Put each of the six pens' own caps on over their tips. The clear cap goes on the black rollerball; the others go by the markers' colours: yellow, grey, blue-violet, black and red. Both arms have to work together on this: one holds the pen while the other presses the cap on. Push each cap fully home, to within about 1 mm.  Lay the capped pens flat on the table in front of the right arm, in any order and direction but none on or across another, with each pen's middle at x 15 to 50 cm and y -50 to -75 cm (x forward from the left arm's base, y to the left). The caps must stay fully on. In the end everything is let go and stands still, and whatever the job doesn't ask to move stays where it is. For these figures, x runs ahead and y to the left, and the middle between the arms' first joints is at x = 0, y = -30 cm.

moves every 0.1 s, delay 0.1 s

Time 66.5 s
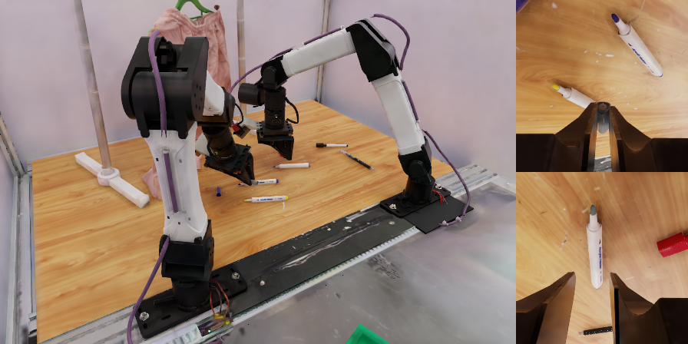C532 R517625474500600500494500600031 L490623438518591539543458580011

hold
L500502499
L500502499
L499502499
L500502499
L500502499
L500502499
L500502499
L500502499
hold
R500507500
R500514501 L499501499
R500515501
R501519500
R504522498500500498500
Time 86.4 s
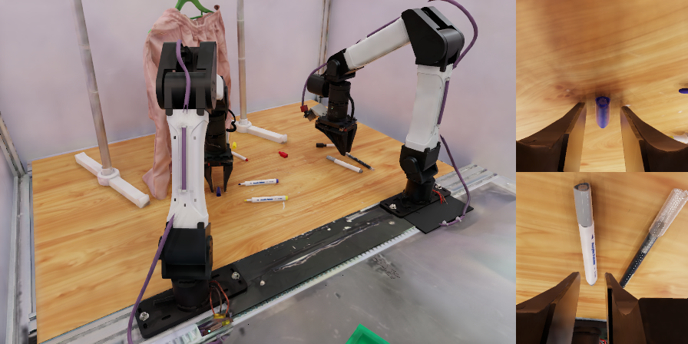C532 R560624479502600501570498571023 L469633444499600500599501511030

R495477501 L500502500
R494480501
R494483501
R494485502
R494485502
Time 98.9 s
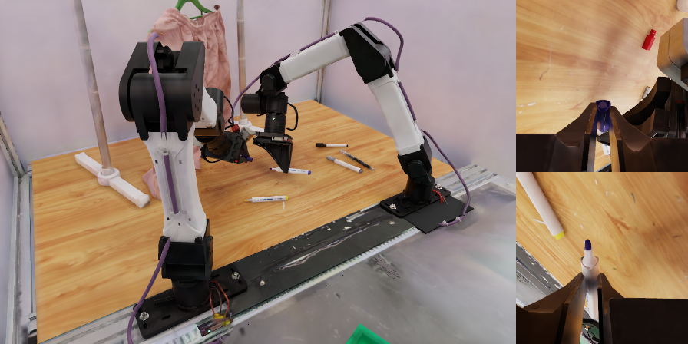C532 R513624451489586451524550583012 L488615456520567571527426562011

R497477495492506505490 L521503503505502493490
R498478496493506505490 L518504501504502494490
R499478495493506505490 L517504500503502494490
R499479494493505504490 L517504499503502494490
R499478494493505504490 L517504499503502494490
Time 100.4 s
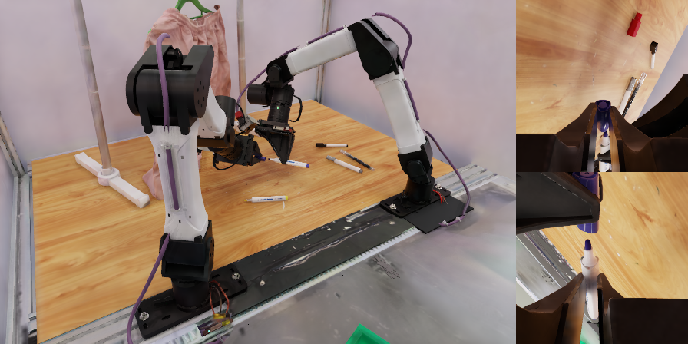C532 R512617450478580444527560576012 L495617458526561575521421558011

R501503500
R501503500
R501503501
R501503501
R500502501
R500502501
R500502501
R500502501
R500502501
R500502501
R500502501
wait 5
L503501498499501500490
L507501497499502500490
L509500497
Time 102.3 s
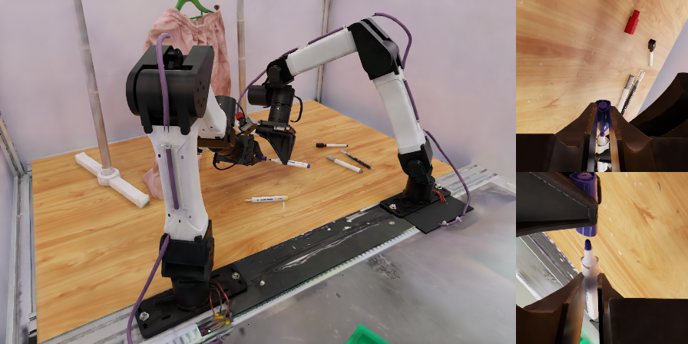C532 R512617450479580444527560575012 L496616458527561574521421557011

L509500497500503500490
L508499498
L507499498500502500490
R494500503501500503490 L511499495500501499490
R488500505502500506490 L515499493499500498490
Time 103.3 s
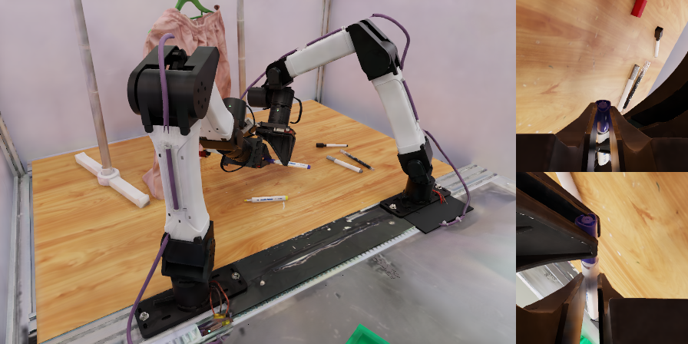C532 R513618450480580443528560575012 L502617456529562573521422558011

R457493521509500522490 L531495480498513493490
R455493521509501522490 L532495480498514493490
R454492522510501523490 L532495479498514492490
R452491524510501524490 L534494477497515492490
R449490525511501526490 L536494476497516491490
R446489526511501527490 L538494474497517490490
R444489527512501528490 L540494473496518490490
R444489527512501528490 L540494473496518490490
R444489527512501528490 L540494473497518490490
R444489527512500528490 L540494473497518490490
R444489527512500528490 L540494473497518490490
R444489527512501528490 L540494473496518490490
R444489527512501528490 L540494473497519490490
R444489527512501528490 L540494473497519490490
R444489527512501528490 L540493473497519490490
R455492522510500523490 L533495478497515492490
R465495517508500518490 L526497483497512494490
R475498512505500513490 L520498487498509495490
R485501508503500508490 L514499492498506497490
R492501504502500504490 L507500496499503498490
R499502501500500501490 L501500500500500500490
R498501501 L502500499500500500516
R498501501 L502500499500501500516
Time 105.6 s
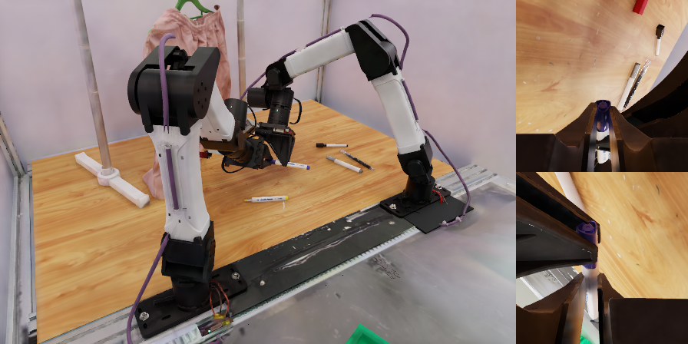C532 R512618450480579443528561574012 L502618455529562573521422559011

R498501501 L502500499500501500515
R498501501
R498501501
R498501501
R498501501
R498501500
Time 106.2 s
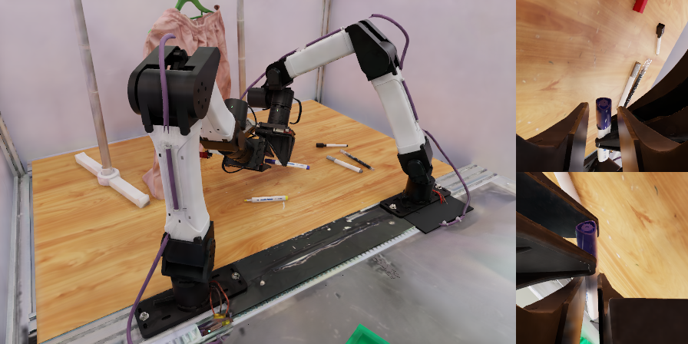C532 R512618450479579443528561574012 L503618455530562573521422558026

hold
L497493492
L494486484
R511501505503502499490 L491483476495497501506
R521502510505504499490 L488479474491495502506
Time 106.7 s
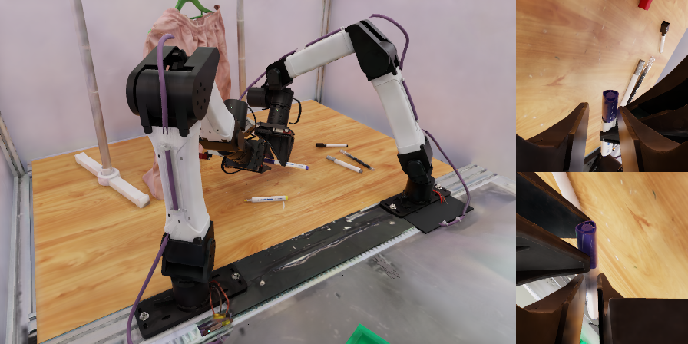C532 R512619450479579443528561575012 L503618453530564571521423560027

R533502518509506499490 L489485479488493502500
R536494525514507501490 L490496483484491503500
R535489530517507503490 L491500488484490504500
R523488524515504504490 L492499493488491503500
R525493523515504502490 L491498494489491504500
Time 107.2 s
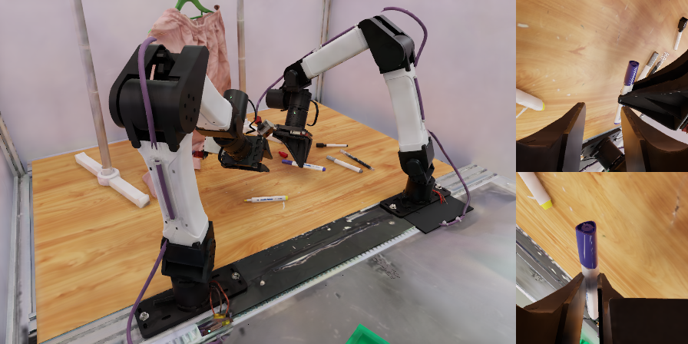C532 R526621457477585452538553576012 L501615445526575561520434573031

R529497524514504500490 L491499494488490504500
R538499526515505498490 L491499494487489504500
R529495523513504499490 L492499496490491504500
R529495524514504499490 L491503494488491504500
R530496524514504498490 L491505493487490505500
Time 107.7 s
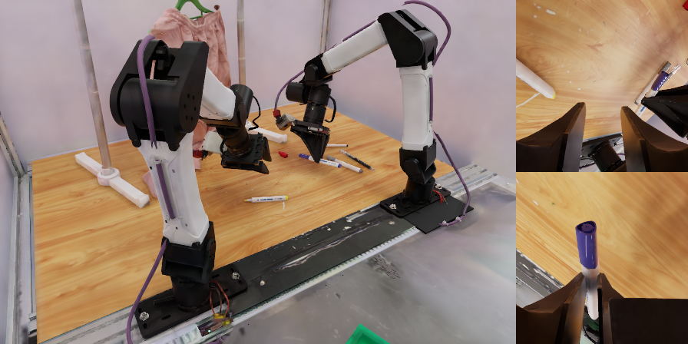C532 R538622464476590463545544578012 L500615442520583552516445582031

R538498526515505496490 L491503493486490505500
R530496523513504497490 L492501495489491505500
R531496524514504496490 L491502493488491505500
R533497524514504495490 L490504492487490505500
R540498526514505494490 L491504491486490505500
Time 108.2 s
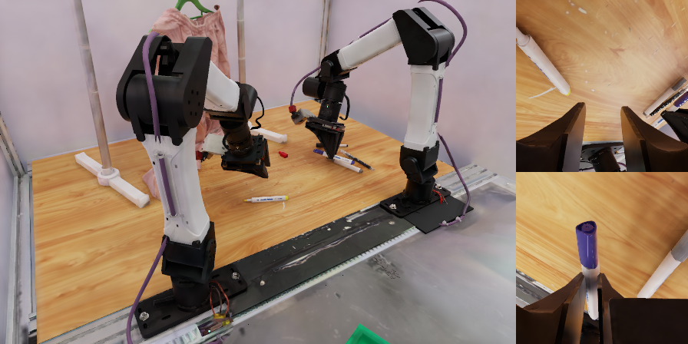C532 R548623470478594473551534579012 L500617440515590541512457589031

R533496523512505495490 L491503493489491505500
R532496524512504495490 L491503492488491505500
R534497524512504494490 L491503491487491506500
R540498526513505492490 L491503491485491506500
R534496522512504493490 L491502491488492506500
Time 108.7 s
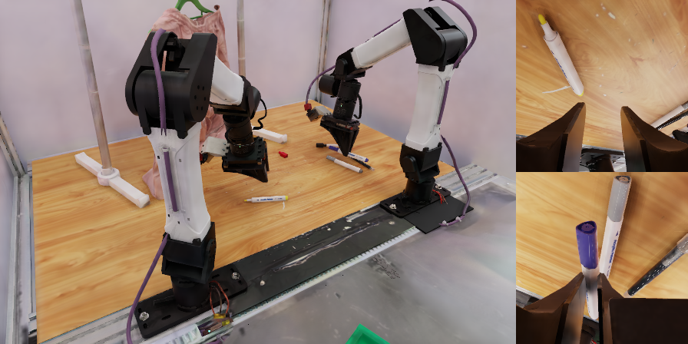C532 R563624478483597485561522576012 L499619437510596527505472596031

R533497523512503492490 L490503489488492506500
R535498524512504492490 L490504488487491506500
R538500525511505491490 L490504490486491506500
R535499522510505492490 L491503492488492506500
R525504518509502493490 L491504491489493506500
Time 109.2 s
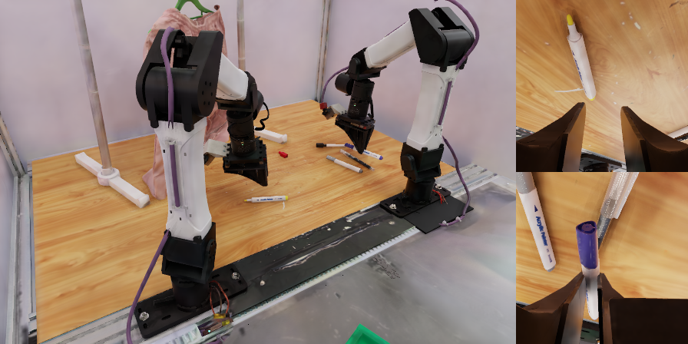C532 R576626485491599493569511572012 L499621435506599514499486599031

R517508513508501494490 L491504491491494506500
R512511511507501495490 L492504492492494505500
R510511511507501495490 L492504493493495505500
R509510512506501496490 L492503495494495505500
R508509511505501496490 L493501496494496504500
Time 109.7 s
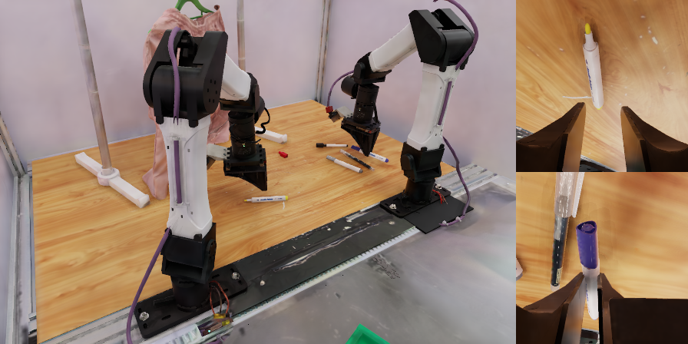C532 R579630486494600498569506572012 L498623433504600507496493600031

R508509509504501496490 L493501497495496504500
R508508508504501496490 L493500496495497504500
R508507508504501496490 L493500496495496504500
R508506508504501497490 L493499496495496504500
R506504507504501497490 L493499497496497504500
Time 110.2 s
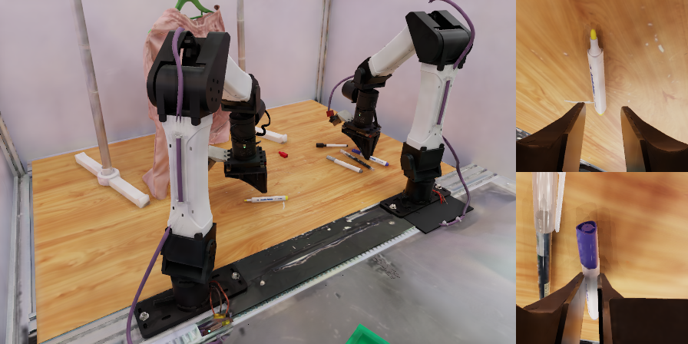C532 R581633488495600499570504571012 L498625433503600503494497600031

R505502506503501497490 L493498497497497504500
R504501505503500497490 L493497497498498503500
R504501506503500497490 L493497497498498503500
R504500506503500498490 L494497497498498503500
R503500505503500498490 L494497498498498503500
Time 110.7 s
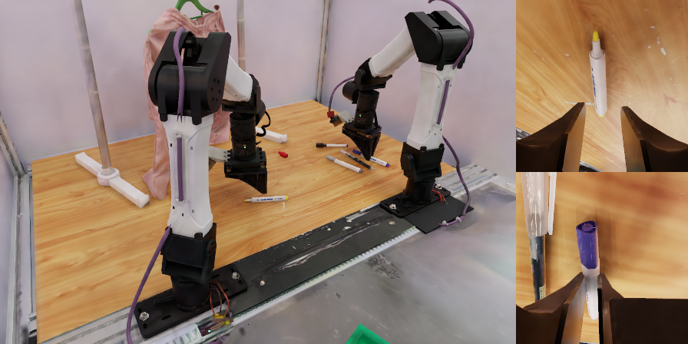C532 R581634488496600500571503571012 L498625433503600502493499600031

R503500505503500498490 L495498499499498503500
R502500505 L495499499
R501500504 L496501499
R500500503 L498501499
R499500502
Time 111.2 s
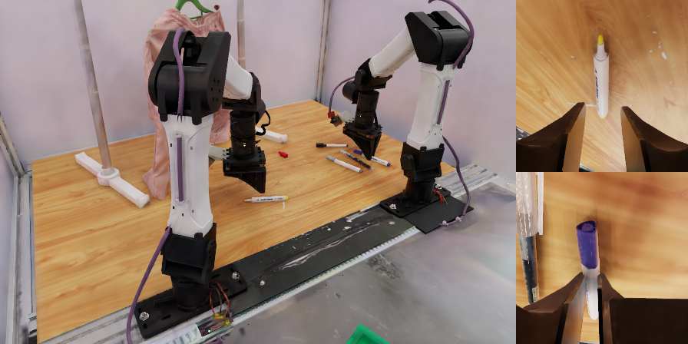C532 R582634489499600501571500571012 L497624432500600500492500600031

R498500502
R498500502
R498500502501500501514 L500501500
R498500502501500501512 L500502500
R499499502501500501510 L500503500
L500505499
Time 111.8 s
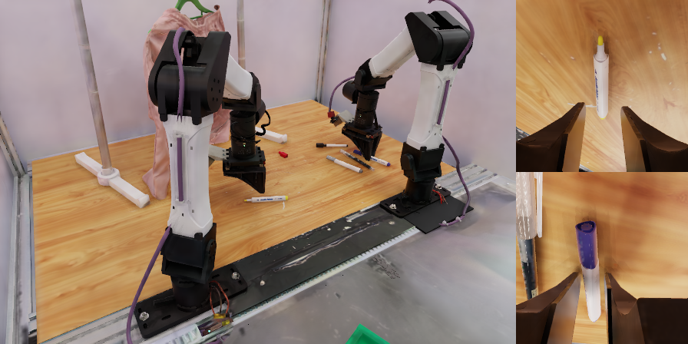C532 R582634489498600502571500571023 L496624432500600500492500600031

R500494500 L500506499
R500488500 L500507499
R498478501 L500507499
R495468501501502501500 L500507499499499500500
R481465503503505503500 L500507499
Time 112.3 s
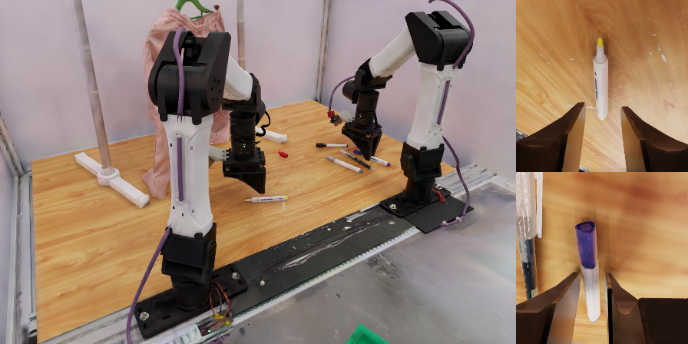C532 R582633490498600503571499571023 L497625432500600501492499600031

R468467504505508505500 L500508498
R459473501505511505500 L500509498
R455479500505513506500 L500509498
R453482503506515507500 L500509498
R452483507508516508500 L500509498
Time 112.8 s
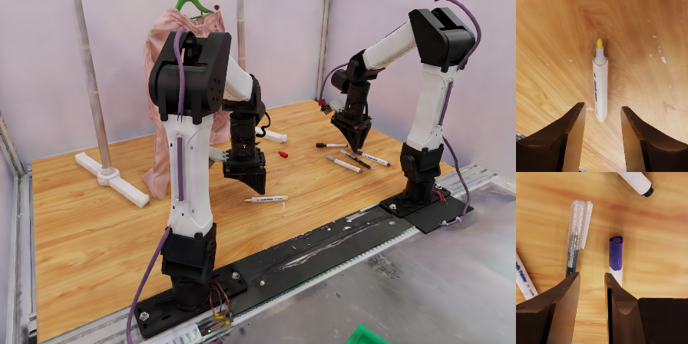C532 R570627491494599511574497567023 L497626432500600501491499600031

R450484511509517508500 L500509498
R450485513510517508500 L500510498
R450487514509518508500 L500510498
R450489514509518508500 L500511498
R450489515509518508500 L500511498
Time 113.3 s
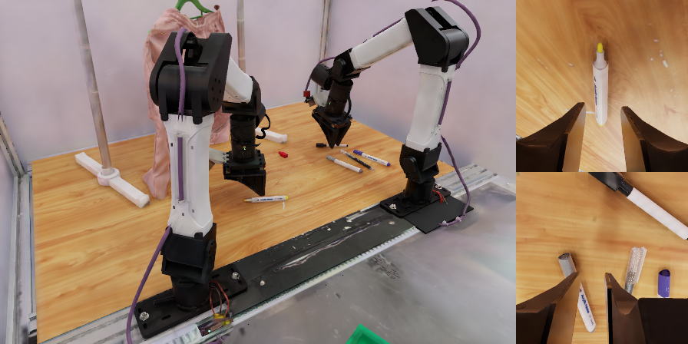C532 R553625493487597522582498557023 L497627432500600500491500600031

R450488515510517508500 L500511498
R449487516510517508500 L500511498
R449486516511517508500 L500511498
R449487516510517508500 L500511498
R450487516511517508500 L500511499
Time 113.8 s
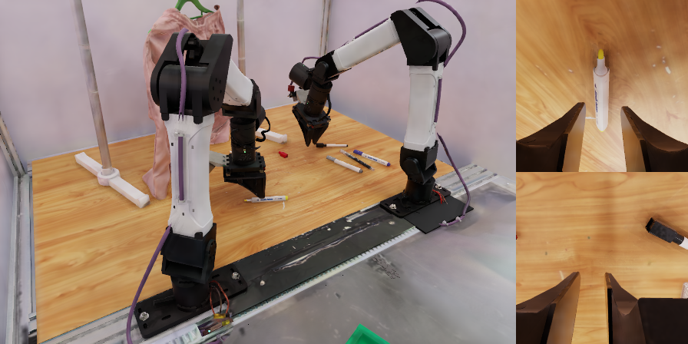C532 R535624497484593534589499545023 L496629432500600500491500600031

R450486516511517509500 L500511499
R451486516511517509500 L500511499
R450485516511517509500 L500510498
R449485517511517509500 L500510498
R450486516511517508500 L500510498
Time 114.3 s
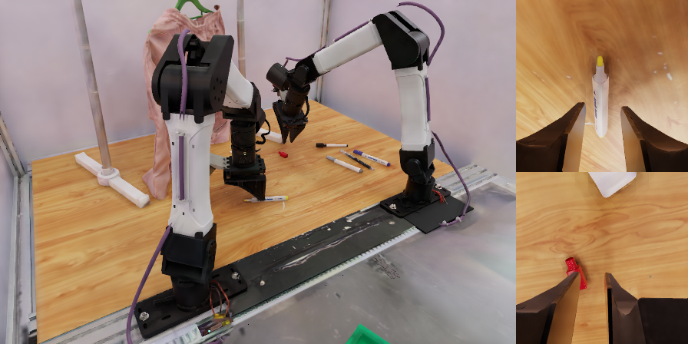C532 R515623501482586548595503531023 L497630432500600500491500600031

R451486515511517508500 L500510498
R452486515511517508500 L500509498
R454486514511517508500 L500509498
R454486514512517508500 L500509498
R457486513511516508500 L500509497
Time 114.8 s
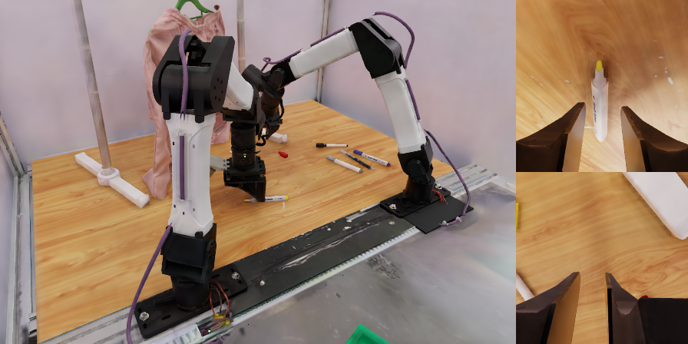C532 R497622504482579558598508519023 L497631432500600501491499600031

R462487511510515506500 L500509497
R473488509508513505500 L500508498
R480493507507512503500 L499508498
R487496505505511501500 L499507498
R488498505505510501500 L500507498
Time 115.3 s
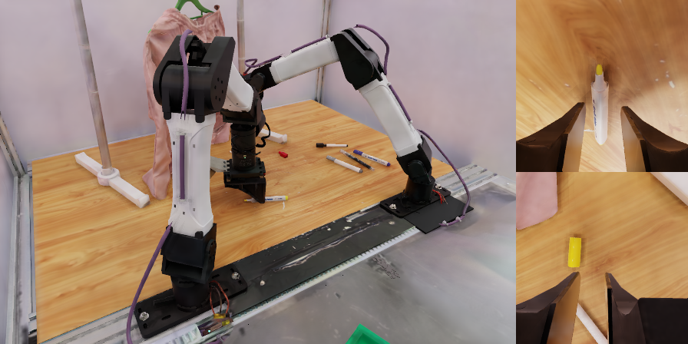C532 R483621508483571568598516509023 L497632432500600500491499600031

R489499503504508500500 L500507497
R493498502504507500500 L500507497
R493496501504507500500 L500506497
R494494501504506500500 L500504499
R493494502504506500500
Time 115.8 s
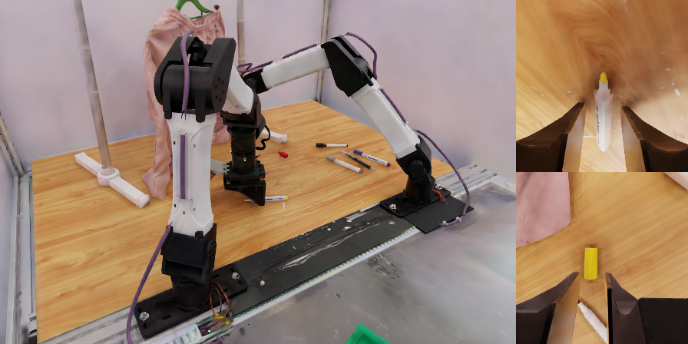C532 R478623509485568571598518503023 L496634432500600499491500600031

R493495501503506500500
R496495501503505499500
R499495500502504499500
R502494499502504498500
R502493499502503498500
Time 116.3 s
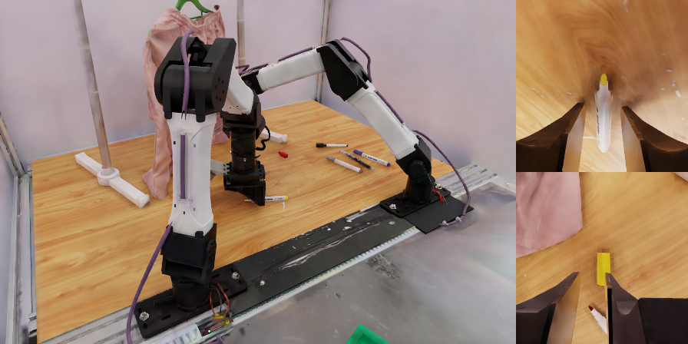C532 R476624510486567573598519502023 L496634432500600499491500600031

R502493499502503498500
R502494498501503498500
R502495498501503498500
R502498499
R504501499
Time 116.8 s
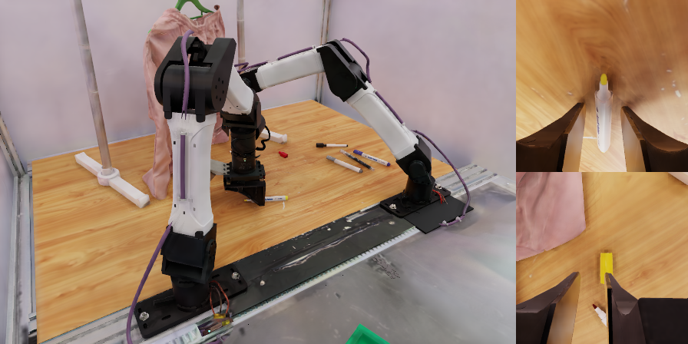C532 R475622510488566574598518500023 L496634432500600499491500600031

R503503500
R502501500
hold
hold
hold
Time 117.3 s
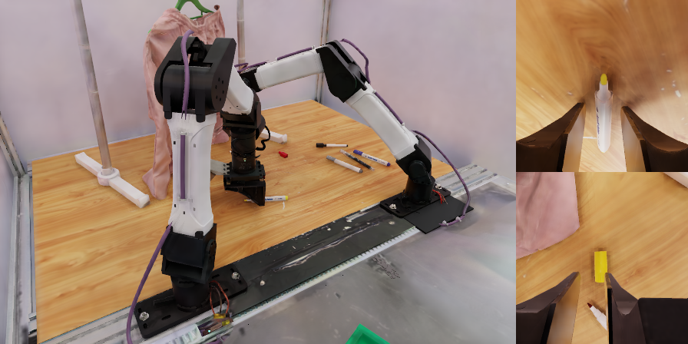C532 R476622509490566574599516499023 L496634432500600499491500600031

R499507504 L500501499500500500469
R500513506500501501500 L500501499500500500469
R500514506 L500501499499500500480
R500516508 L499501497499500500490
R501516508501502501500 L500501497499500500490
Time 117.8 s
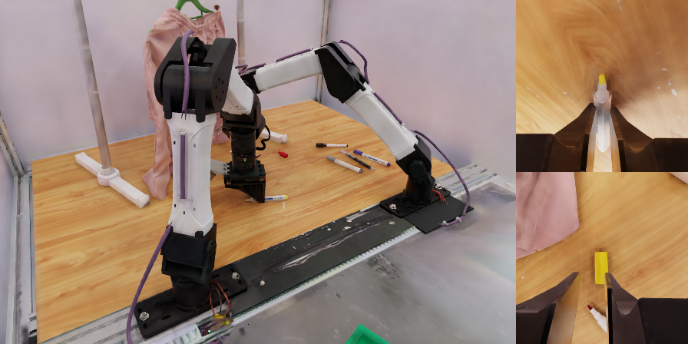C532 R476624510490566574599516499023 L497634432500600501490499600012

R501516508 L500500497499500500490
R503515508 L500500497
R504515507 L499500498
R505516506 L499500498
R504516505 L500501498
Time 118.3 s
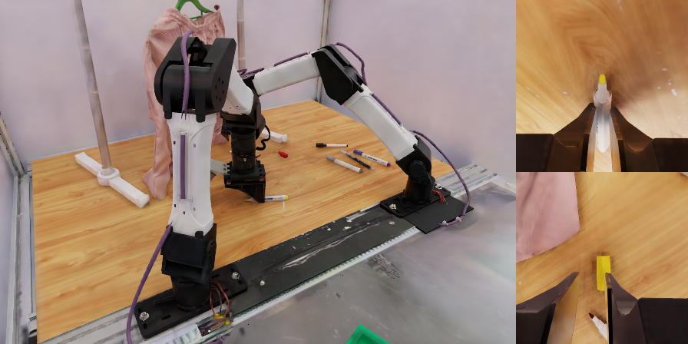C532 R475627510490566575598517498023 L497634432500600501490499600012

R504516505 L500501497
R504516504 L500501497
R505513504 L499501498
R505511504 L500500498
R505509504 L500500498
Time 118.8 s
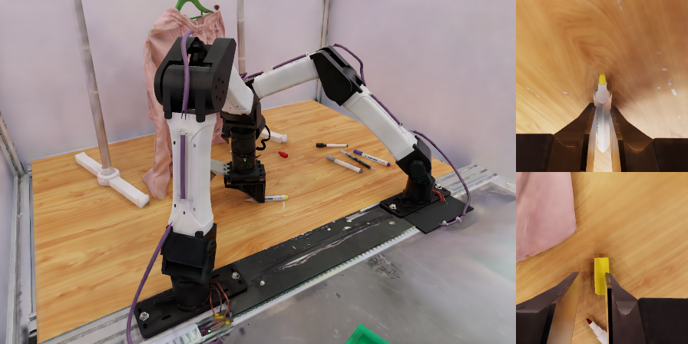C532 R475629511490566575598517498023 L497634432500600501490499600012

R505508504 L500500498
R505508504 L500500498
R505509504 L499500498
R504507504 L500500498
R502504503 L500501498
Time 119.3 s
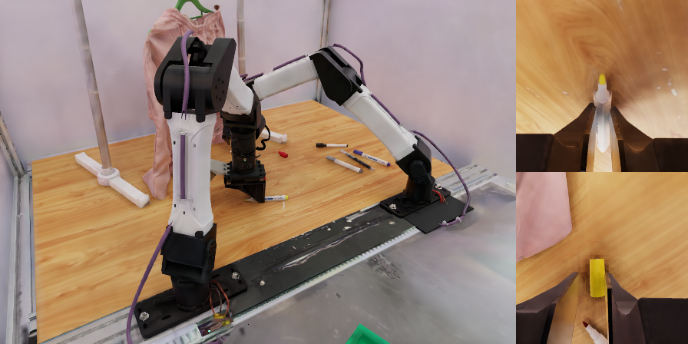C532 R476631511491566575598517497023 L497634432500600501490499600012

R501502501 L500501498
R500501499 L500500498
L500500498
R501501498 L500500498
R501501498 L499500498
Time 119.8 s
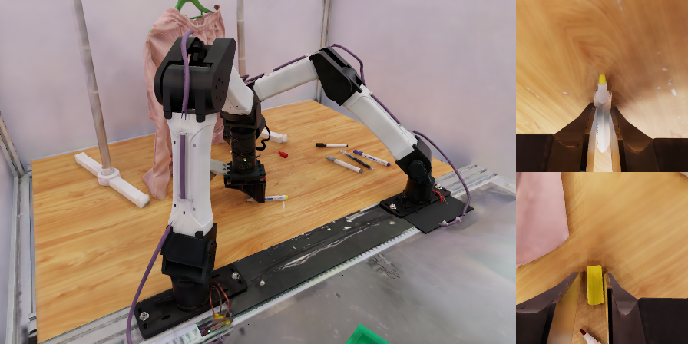C532 R476631512490565575598518497023 L497634432500600501490499600012

R501501498 L499501498
R501501498 L500500498
R501501498 L500501498
L500500498
L500500498
L500501498
L500500498
L499500498
L499500498
L500500498
L500500498
L500500498
R501501499499500500477 L500492498
R501501499499500500477 L500483498
R500500499499500500486 L503476499504502499490
R499500499499499500490 L506469502509505498490
R499500499499500500490 L512466509517508496490
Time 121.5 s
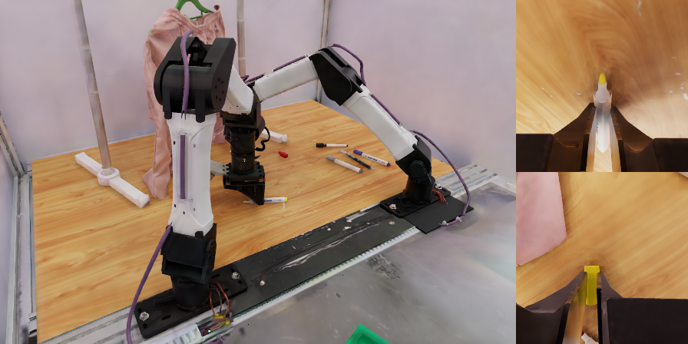C532 R476631512491565575598517497011 L496633430499600497490503599012

R499500499499500500490 L518467513522511495490
R499489498 L523472516524512494490
R500478498 L526475521526512494490
R506469488497493504490 L527477525528512493490
R510462479496487509490 L528476527529512493490
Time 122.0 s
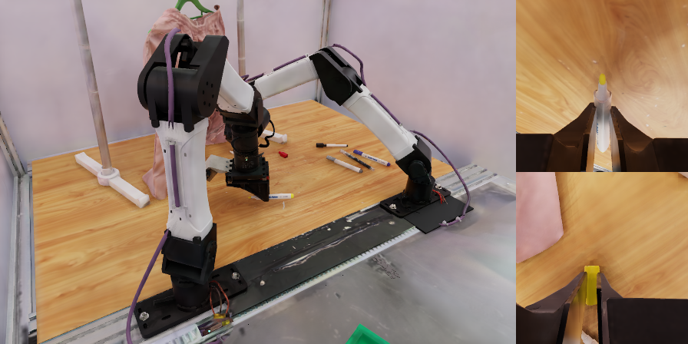C532 R477631511492567574599516497011 L500628426504599510500490599012

R507461481497487511490 L523476528525509494490
R501460478499484515490 L523475530526508494490
R493461480500483521490 L524475531527508494490
R495469482501485519490 L521476527524508495490
R493465480501483521490 L524473528525508495490
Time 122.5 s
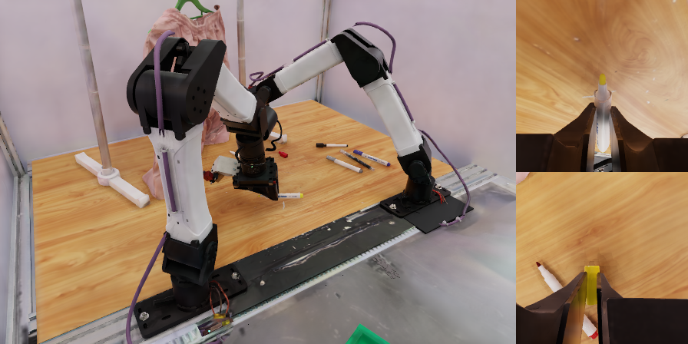C532 R488629499480575563598518509011 L506628427510596525509474596012

R488460481502482524490 L525471530527509494490
R489463484503485522490 L523472527525508494490
R490461482502484523490 L524471527526508494490
R489460480502482524490 L526468530528508493490
R491465483502484521490 L524469528526507493490
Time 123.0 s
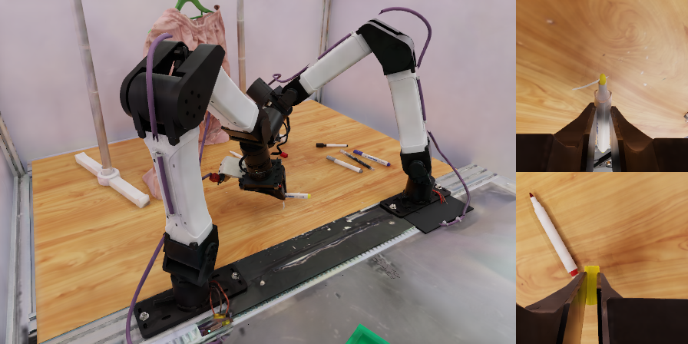C532 R495627486458575551591534525011 L511627428516591539517459590012

R493464480502483522490 L526468528527508493490
R491462478502482524490 L527465529528508492490
R492466482502484522490 L526465528526507493490
R493463479502483522490 L527464528527508492490
R493461477502482524490 L528462529529508491490
